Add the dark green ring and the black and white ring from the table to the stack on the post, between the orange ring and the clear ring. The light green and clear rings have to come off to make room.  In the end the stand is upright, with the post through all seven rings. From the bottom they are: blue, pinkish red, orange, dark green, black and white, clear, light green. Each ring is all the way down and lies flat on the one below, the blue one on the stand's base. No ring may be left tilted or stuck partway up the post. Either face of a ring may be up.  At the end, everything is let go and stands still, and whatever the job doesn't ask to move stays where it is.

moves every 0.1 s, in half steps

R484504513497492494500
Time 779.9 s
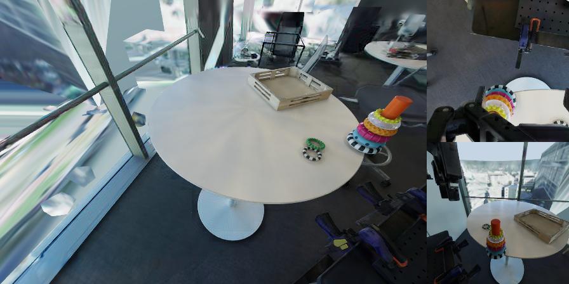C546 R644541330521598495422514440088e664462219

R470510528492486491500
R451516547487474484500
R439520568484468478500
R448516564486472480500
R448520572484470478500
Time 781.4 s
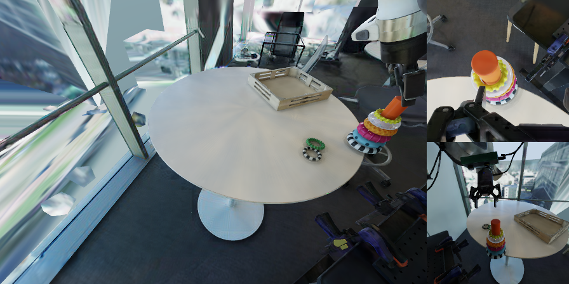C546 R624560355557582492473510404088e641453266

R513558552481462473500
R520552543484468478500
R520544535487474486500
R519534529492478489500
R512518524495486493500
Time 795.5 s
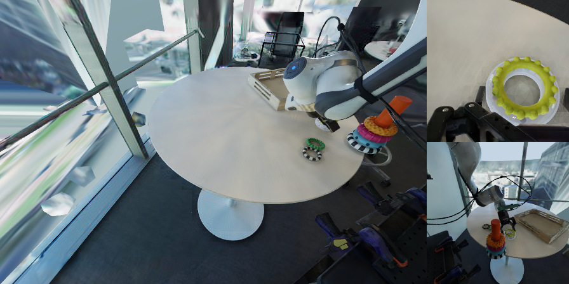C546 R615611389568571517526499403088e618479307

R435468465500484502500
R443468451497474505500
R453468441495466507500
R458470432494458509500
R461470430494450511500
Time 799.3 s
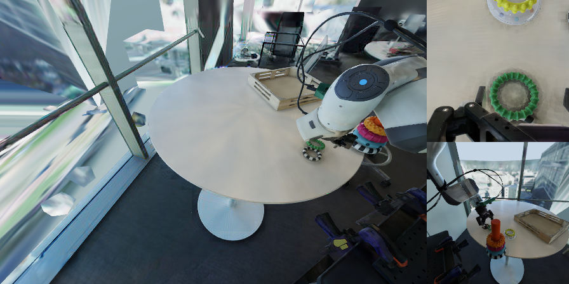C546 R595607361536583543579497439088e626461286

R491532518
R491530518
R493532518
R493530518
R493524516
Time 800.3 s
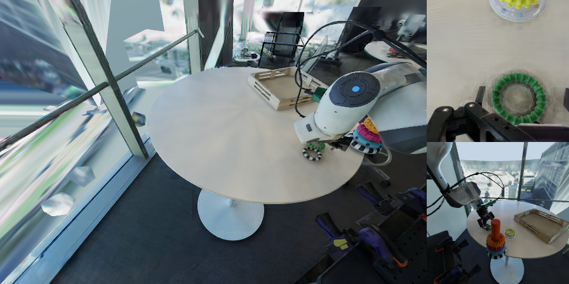C546 R596611363536583543579497439088e624463289

R492512510
R495510507
R497506505
hold
hold
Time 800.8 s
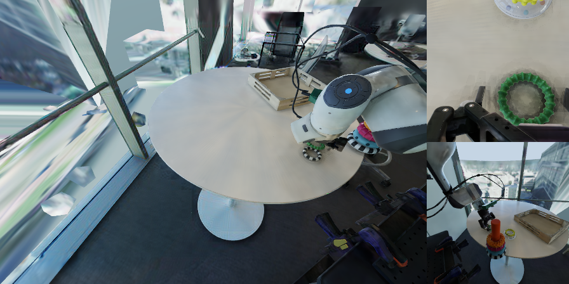C546 R595613364537583542578497438088e623465291

R502496498
R502496498
R502496498
R502496498
R502496498
R502496498
R502496498
R502496498
R502496498498500500460
R502496498498500500460
R502496498498500500460
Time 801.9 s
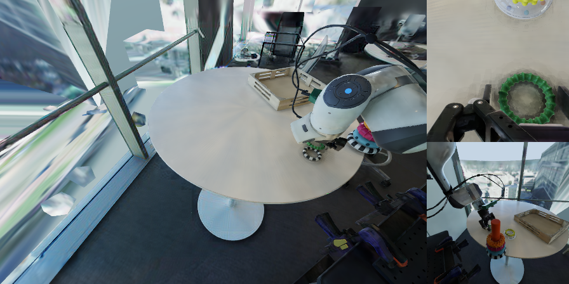C546 R595613364536583542579497438071e623465291

R502496498498500500460
R502496498498500500460
R503498495498500500460
R503500495498500500460
R503500495498500498460
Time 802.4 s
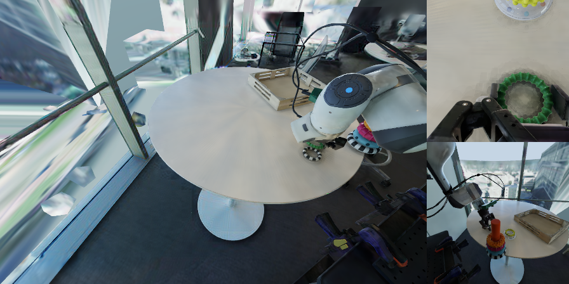C546 R595613364536583543579497438063e623465291

R503500495
hold
hold
hold
hold
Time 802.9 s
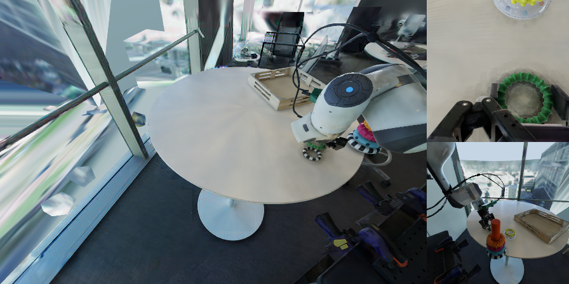C546 R595613364537583542579496438063e623464290

hold
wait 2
R500478502
R502456502
R514416501504512497490
R528382499505524495490
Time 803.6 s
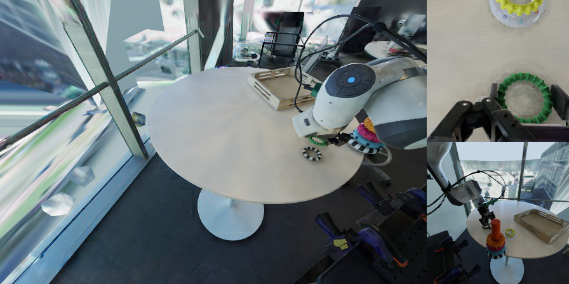C546 R596607365539583540576496435063e626462287

R542360497507536493490
R550352493507542493490
R555356492509544492490
R558364496509546492490
R561376499509548492490
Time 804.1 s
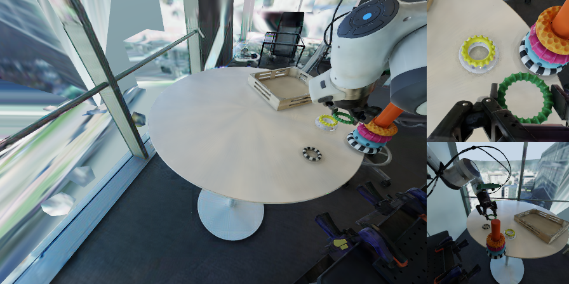C546 R607581363553579530555495417063e634455273

R562384503509550492490
R567394509508550490490
R573402511508552490490
R577422513509550492490
R580440514511548494490
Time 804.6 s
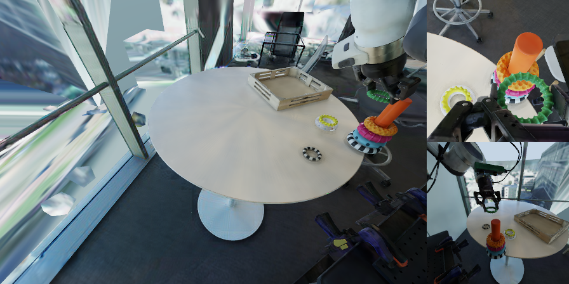C546 R621562362565574514528494404063e639454267

R568458514511540494490
R565476513509536494490
R561490512509532494490
R555498513509528494490
R549500514509524496490
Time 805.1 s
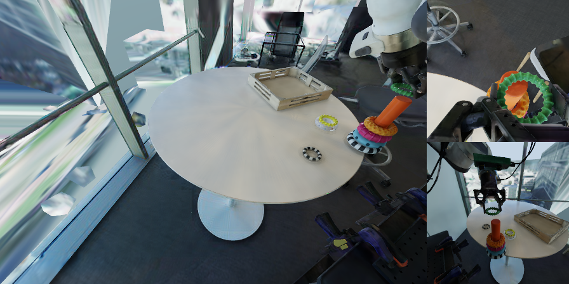C546 R635558362569572503509496400063e641453267

R539502515509520496490
R527510516508516497490
R519516513507512495490
R513522514507510495490
R509526515507510495490
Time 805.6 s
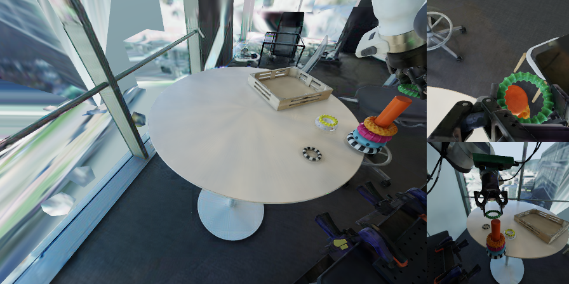C546 R639559361569572499502497400063e641453268

R509526517507508495490
R509526519508508497490
R508524521508506497490
R506518523508504497490
R502516524508504499490
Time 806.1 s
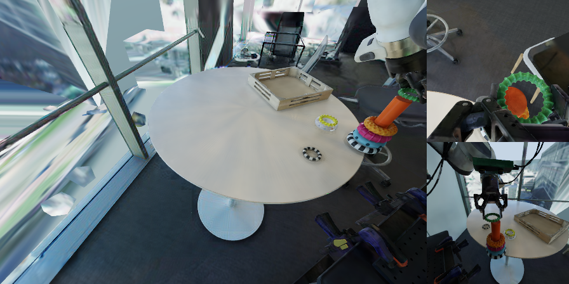C546 R641561360570571497500496400063e640454269

R500512524508502499490
R500512524508502499490
R500512524508502499490
R500512524508502499490
R500510522508502497490
R502504520506500497490
